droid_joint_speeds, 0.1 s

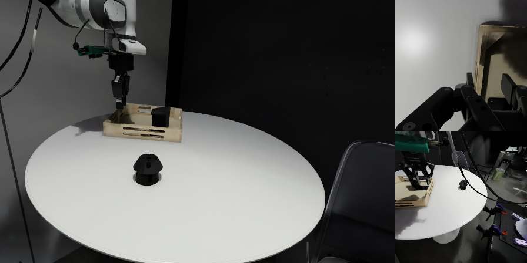R joints 35 27 -24 -90 13 115 61, 658 185 125, 1 2 -100, 80 60 2, 39. Camera 194 -374 319, 82 44 -36, 51 -85 12

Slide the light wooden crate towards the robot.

[0.01, 0.00, -0.01, 0.00, 0.01, 0.01, 0.00, 0.54]
